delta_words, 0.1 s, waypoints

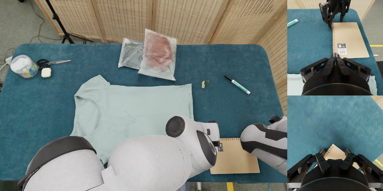R 481 837 102, 1 100 0, 62 0 -78, 72. L 289 822 114, 59 81 -1, -2 0 -100, 1. Camera 853, 0 93 36, 100 0 0

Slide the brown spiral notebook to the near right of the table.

R left 2 tipaway 0 close 1 L tipleft 1 close 1
